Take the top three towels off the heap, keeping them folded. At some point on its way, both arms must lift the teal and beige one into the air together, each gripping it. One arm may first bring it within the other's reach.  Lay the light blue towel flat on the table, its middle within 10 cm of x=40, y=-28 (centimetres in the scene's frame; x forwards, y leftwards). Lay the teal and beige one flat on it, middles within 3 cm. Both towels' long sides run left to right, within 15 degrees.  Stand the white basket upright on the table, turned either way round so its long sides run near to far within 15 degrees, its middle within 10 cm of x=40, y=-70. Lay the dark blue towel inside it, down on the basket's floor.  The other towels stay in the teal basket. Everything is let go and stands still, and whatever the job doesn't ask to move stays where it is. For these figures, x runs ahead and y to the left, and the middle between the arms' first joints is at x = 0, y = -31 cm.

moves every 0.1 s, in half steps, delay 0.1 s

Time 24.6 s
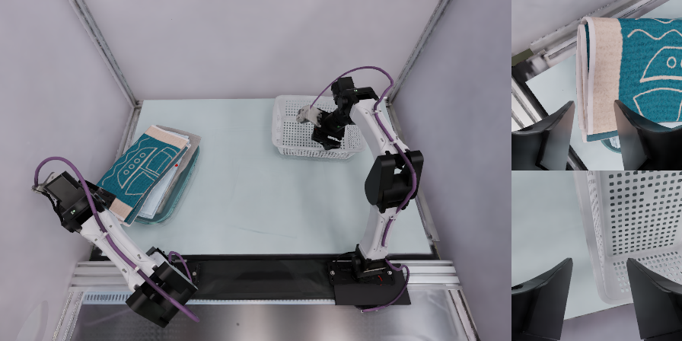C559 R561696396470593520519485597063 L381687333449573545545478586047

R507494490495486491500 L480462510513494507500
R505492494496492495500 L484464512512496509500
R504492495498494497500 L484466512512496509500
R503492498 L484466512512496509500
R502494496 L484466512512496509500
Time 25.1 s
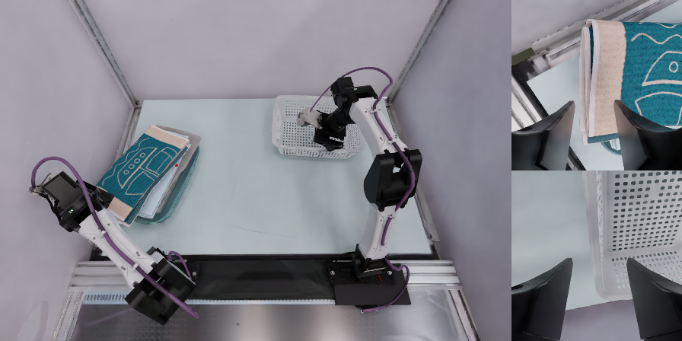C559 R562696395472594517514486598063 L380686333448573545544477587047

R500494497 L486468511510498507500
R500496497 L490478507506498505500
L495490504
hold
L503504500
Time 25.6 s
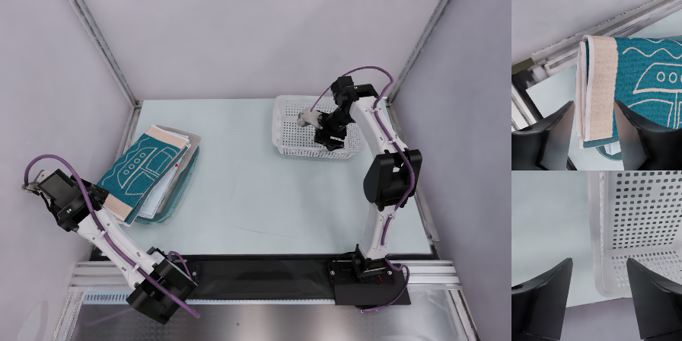C559 R563695394472595516512487598063 L378682334445568548543475587047

L503504500
L503504500
L503504500
L503504500
L503504500
L502504499
L502504499
L502504499
L502504499
L500504497
L500504497
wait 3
R489514509 L503526500
R480534513 L502552503
R471554518 L504572505
R467568516 L501572504
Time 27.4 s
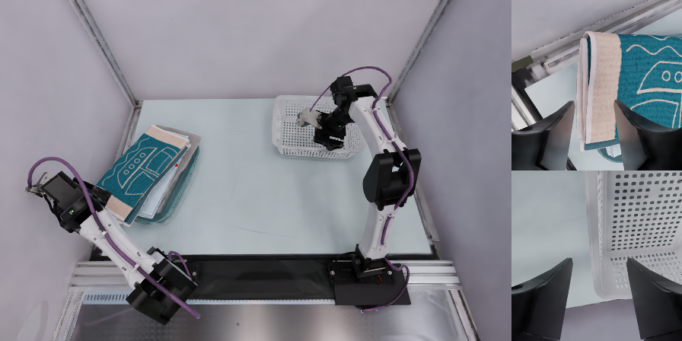C559 R561697396472594517512485598063 L379689334447571546543475587047

R473572508 L496552508504500505500
R482566509 L492532509506498508500
R489556509 L490520510506498508500
R490550507 L492516509505498506500
R491546502 L494516505
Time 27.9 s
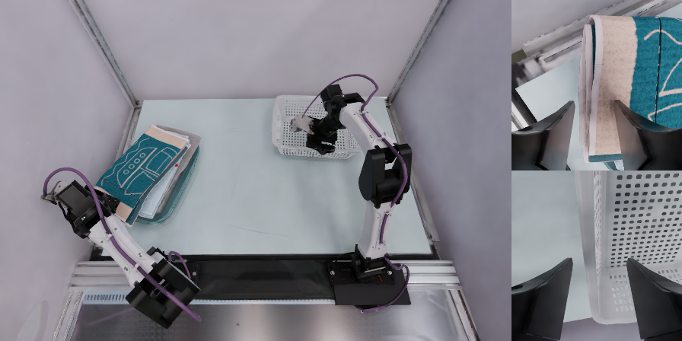C559 R558706398472595517512486598063 L379697335447570547543475587047

R492544499 L496520501
R495542496 L497522500
R495542496 L499524498
R495544494 L499524498
R495544494 L500526497
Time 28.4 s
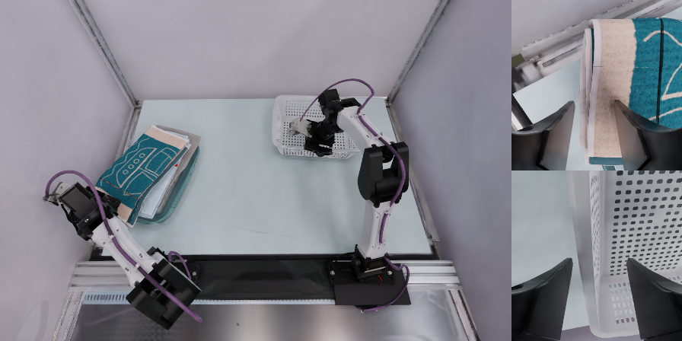C559 R557711399472594518512485598063 L378699335445568548543474586047

R498540491497500500460 L500526497499500498460
R498534491497500500460 L502528496498500497460
R500526490497500500460 L505526494498500497467
R500520493497500500476 L508520497498500497492
R500518493497500500481 L508518497498500497492
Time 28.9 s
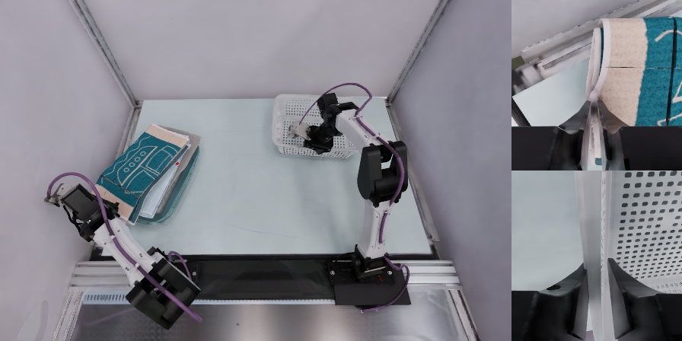C559 R557714400472594519511484598016 L378701335444567548543474586009

R499518486493502500486 L508516497498500497492
R500520480493502500486 L506516495
R500520480491502502486 L505516494
R500518477490502500490 L506516495
R502518476488502501490 L506518495
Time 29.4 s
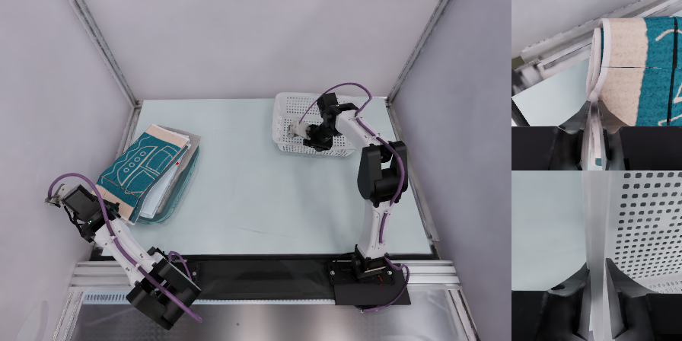C559 R557715401472594521512481598015 L378701335444567548543474586009

R502520476488502501490 L506520495496500495492
R502522476488502501490 L505520496496500495492
R500500500500500500490 L500500500500500500492
L500500500
hold
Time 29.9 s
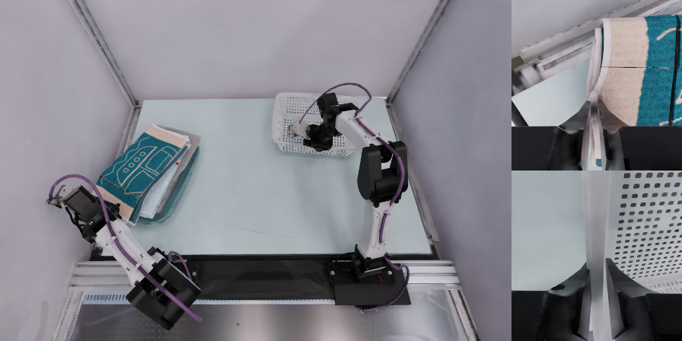C559 R557715401472594521512481598015 L377702335443567548543474586009

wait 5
R502482496496504501490 L505448504499502496492
R502464493493510500490 L511396504500502493492
R505446486491526502490 L514352515503504490492
R507434480488542501490 L515332526511506494492
R515442471493566500490 L525334529513506490492
R523448467497584500490 L532334531513506487492
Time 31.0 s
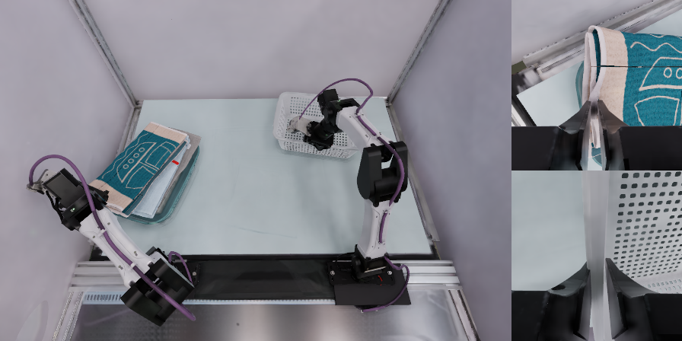C559 R557710399474595520525487596015 L378679339446567551544471585009

R530454464500596497490 L538328533516508485492
R539456465503604498490 L542326535521510484492
R549462478506608498490 L557338534524512479493
R554468488509610495490 L568344536529516475492
R560474496510610497490 L583356539532522470492
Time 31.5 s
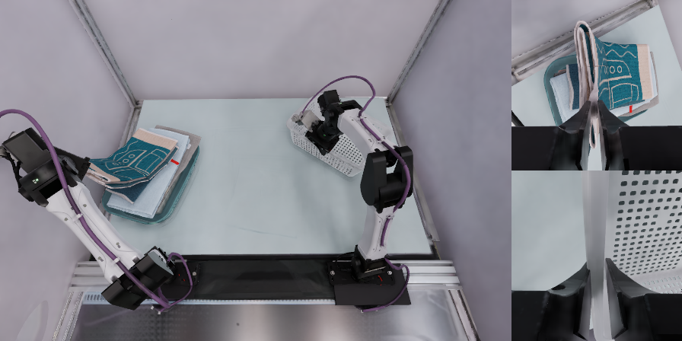C559 R560708392489596525571490570015 L383647348455564562546457577009

R567478502512608496490 L592364540537526466492
R570480506512600496490 L603372542539528465493
R572480508512594496490 L609376543540530464492
R560488509512578496490 L625380540540534464493
R549496508509564495490 L635384535539536465493
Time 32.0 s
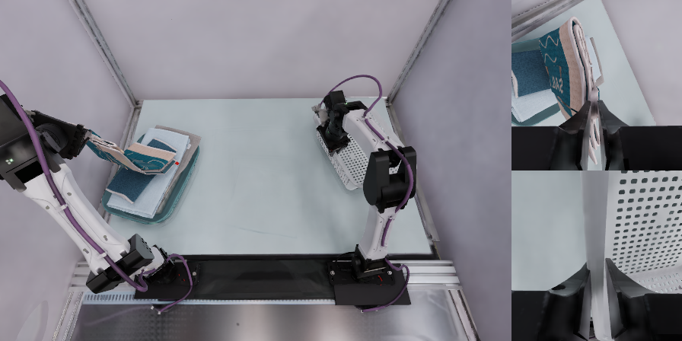C559 R568709392505596528596487527014 L397626356474556579546436561009

R537512509508546497490 L654402523534540472493
R530528510508534497490 L665416514529542475493
R525534509506526498490 L671440499521540484493
R520534510504520499490 L667452487517534492493
R514520512506516501490 L657464478516526501493
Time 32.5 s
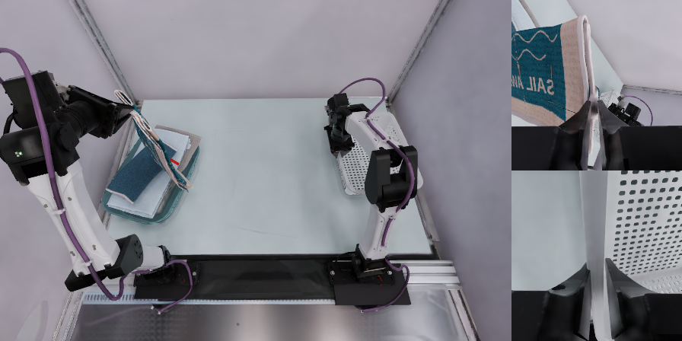C559 R573713391515595528598483505015 L433615362513549586551422536009

R510514513505512504490 L644472474515520503493
R509508511506510505490 L632478481514514505493
R506506511505510506490 L625480495514510505493
R506506511505510506540 L628482505514508502493
R503504510505510506540 L633480511514508499493
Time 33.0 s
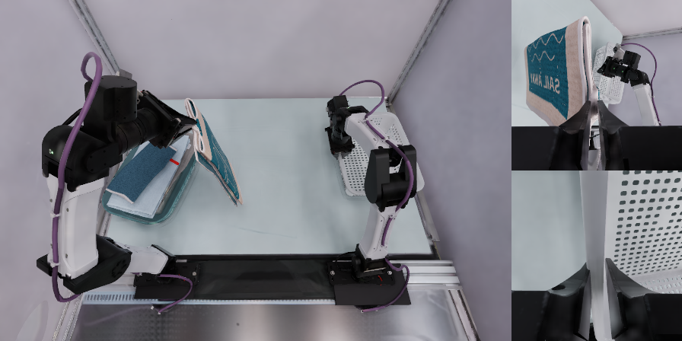C559 R574714391517595527598482503016 L465618354532552579563426523009

R503502510505506504538 L640474508517508492493
R503496510504502499506 L645466504519508485493
R499492508 L650460501521506479493
R499492506 L654456500519506473493
R499474498 L658454499520504467493
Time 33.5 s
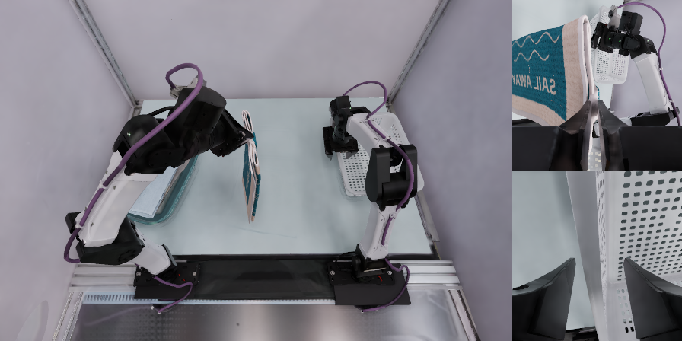C559 R574715392514595528599486498056 L497625350542556572570430513009

R495454491 L662452497518504461493
R491416479 L662454494517502459493
R491376469506498498500 L664456493517502459493
R507356470518496504500 L647462498515500463493
R527350469527496509500 L628466500514500469493
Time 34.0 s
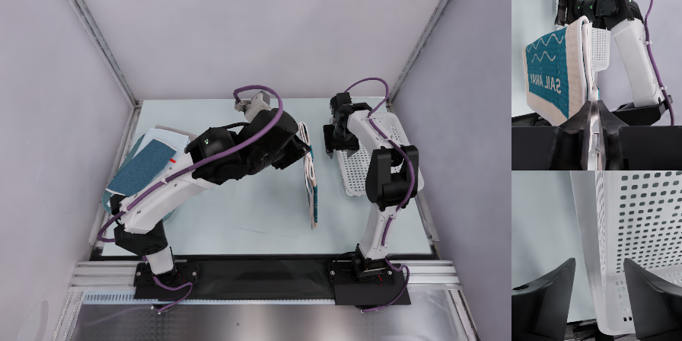C559 R574707391514595528599486498056 L534632345554550568565424504009

R550368474537496515500 L582478508513496480493
R569394482539494518500 L546486510514494489493
R566428487533492517500 L495504514514494502493
R549444498531488514500 L465524514513494513493
R523456507526486510500 L426548512511494524493
